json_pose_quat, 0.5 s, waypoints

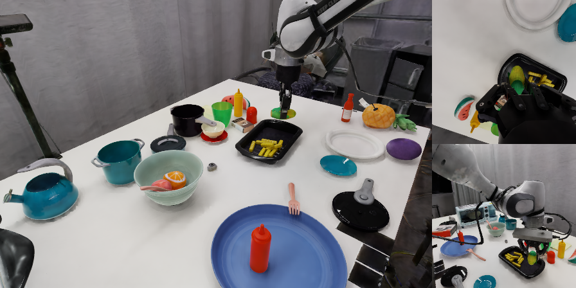R 685 -176 84, -1 -1 -100, -53 85 0, 42. Camera 311 588 487, 56 -63 -53, -76 -65 -3
{"arm": {"position": [0.685, -0.176, 0.084], "rotation": [0.004, 0.277, -0.961, 0.002], "gripper": 0.042}}

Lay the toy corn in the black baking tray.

{"arm": {"position": [0.695, -0.141, 0.048], "rotation": [-0.010, 0.125, -0.992, -0.001], "gripper": 0.002}}
